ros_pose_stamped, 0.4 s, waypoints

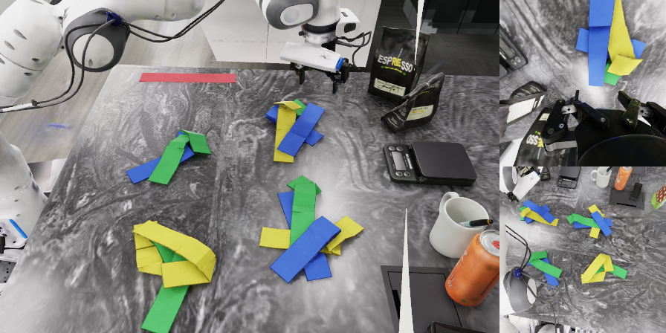R 791 145 86, 13 13 -98, -80 60 -3, 89. Camera 472 -766 711, 11 71 -70, 99 -14 1
pose: {position: {x: 0.7906, y: 0.1454, z: 0.0859}, orientation: {x: -0.449, y: 0.889, z: 0.028, w: 0.085}}
gripper: {position: 0.0889}

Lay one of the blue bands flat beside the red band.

pose: {position: {x: 0.7942, y: 0.1551, z: 0.0139}, orientation: {x: -0.459, y: 0.878, z: 0.110, w: 0.076}}
gripper: {position: 0.0673}
